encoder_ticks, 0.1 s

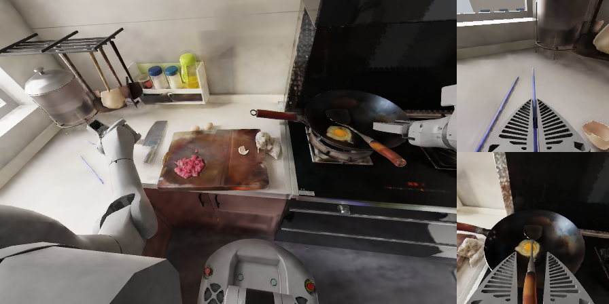R joints -84 -56 43 -137 87 -59 -21, 509 -349 257, 78 13 -61, 17 -99 0, 53. L joints 34 7 -33 -84 -22 37 47, 515 728 81, 27 78 -56, 95 -33 -1, 4. Base. Head 9 51. Camera 46 33 663, 63 15 -77, 13 -99 -9
1088,1413,2542,489,3034,1380,1803,53,2437,2128,1673,1093,1800,2466,2588,4,0,0,2048,2147,2623

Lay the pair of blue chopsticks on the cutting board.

1088,1413,2542,489,3034,1380,1803,55,2436,2128,1673,1092,1802,2467,2588,0,0,0,2048,2147,2621
